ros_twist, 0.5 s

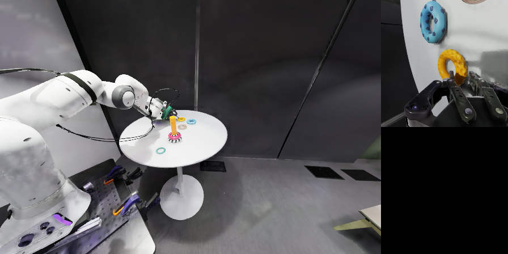R 804 347 24, 70 -26 -66, -62 23 -75, 31. Camera 192 -485 498, 61 63 -49, 72 -70 -1

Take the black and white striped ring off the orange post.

twist: {linear: {x: -0.074, y: 0.007, z: 0.069}, angular: {x: -0.05, y: 0.03, z: 0.01}}
gripper: {position: 0.070}
